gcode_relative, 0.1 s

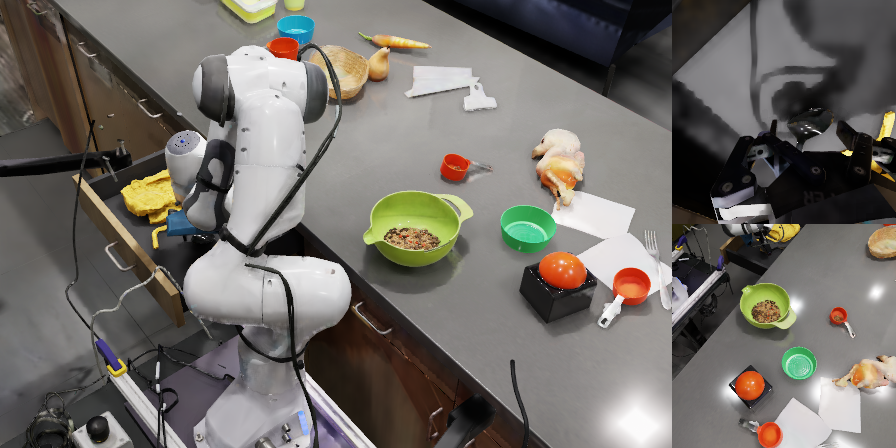R 175 536 -109, 12 17 -98, -81 58 0, 82. Camera -421 -673 1138, 47 56 -68, 77 -64 0

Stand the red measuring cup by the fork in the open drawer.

G91 G1 X4.7 Y-3.3 Z22.7 A-0.1 B0.4 C-0.2 S88.2
